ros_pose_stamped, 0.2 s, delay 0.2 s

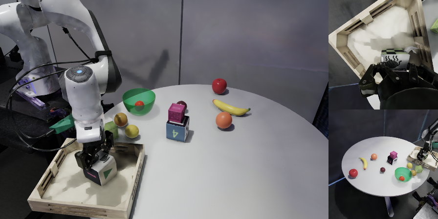R 503 -299 58, 0 0 -100, 19 98 0, 71. Camera 954 -795 721, -32 76 -57, 92 39 0
pose: {position: {x: 0.5033, y: -0.2993, z: 0.0577}, orientation: {x: -0.096, y: -0.995, z: -0.001, w: 0.001}}
gripper: {position: 0.0710}

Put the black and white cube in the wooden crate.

pose: {position: {x: 0.5023, y: -0.2995, z: 0.0579}, orientation: {x: -0.094, y: -0.996, z: -0.002, w: 0.001}}
gripper: {position: 0.0878}
